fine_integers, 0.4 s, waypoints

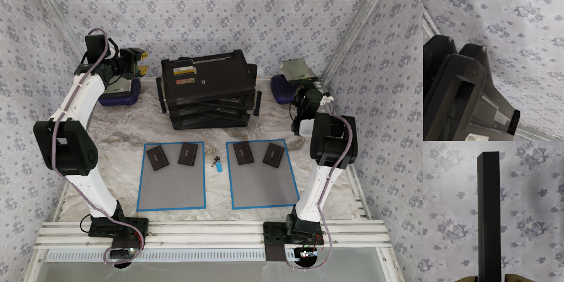R 569 -389 164, 98 -17 -4, -4 3 -100, 11. L 539 240 285, 74 -51 -44, 41 -17 90, 34. Camera -121 -32 853, 50 2 -87, 3 -100 -1
56897,-38923,16395,-11342,13784,-13022,1071,53942,23989,28535,17820,10467,5510,3353

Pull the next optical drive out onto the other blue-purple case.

57852,-39782,14847,-11654,14727,-13822,0,53256,26295,25954,16485,7580,5544,3582
